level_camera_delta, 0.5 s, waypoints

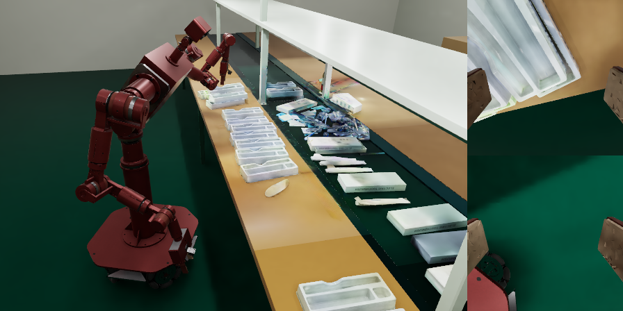R -201 1141 1134, 22 98 -2, -17 2 -99, 74. L -72 675 2317, -11 99 1, -8 0 -100, 74. Base. Head 0 46. Camera 854, 0 47 88, 100 0 0

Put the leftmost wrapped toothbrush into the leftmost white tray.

R500500500500500500500 L500500500500500500500 B521487473
